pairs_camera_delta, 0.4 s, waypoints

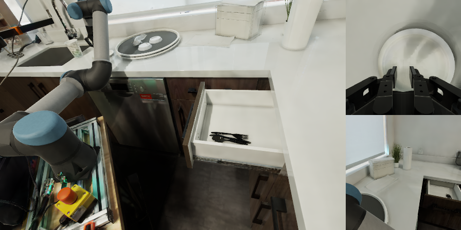R -508 -446 1155, -1 76 65, 97 -14 18, 23. Camera 420, -16 -72 -67

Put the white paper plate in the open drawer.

position x=-11 y=+22 z=+16 rotation rx=+0.0 ry=+0.1 rz=+0.1 grip=-23
